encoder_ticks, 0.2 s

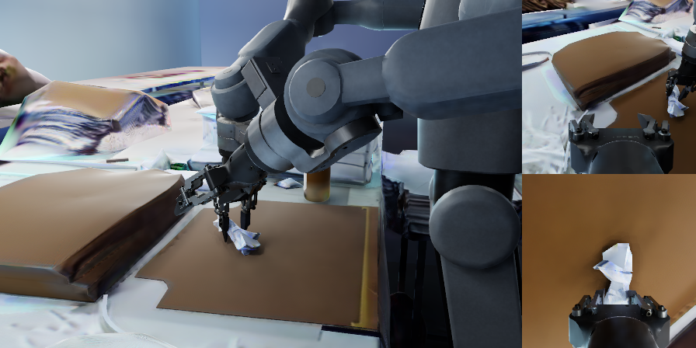R joints 31 88 -86 79 14 -27 -62, 447 75 14, 7 -6 -100, 67 74 0, 37. L joints 134 -29 -88 -123 -59 22 23, 394 353 169, 70 -39 -60, -50 -87 -2, 77. Camera 101 989 398, 29 -92 -25, -95 -30 -1
2398,3052,1065,2945,2204,1746,1342,37,3575,1723,1046,654,1378,2298,2305,77

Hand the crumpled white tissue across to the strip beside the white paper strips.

2417,3046,1072,2961,2212,1742,1332,29,3573,1762,1025,649,1379,2316,2339,78
